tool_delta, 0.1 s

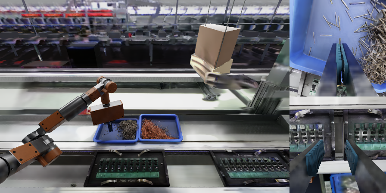R 680 496 347, 0 96 26, 100 0 1, 33. L -191 554 552, -1 100 0, 92 1 40, 1. Base. Camera 607, 0 53 85, 100 0 0

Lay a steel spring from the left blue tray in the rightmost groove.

R500500500500500500501 L485506477500500508499
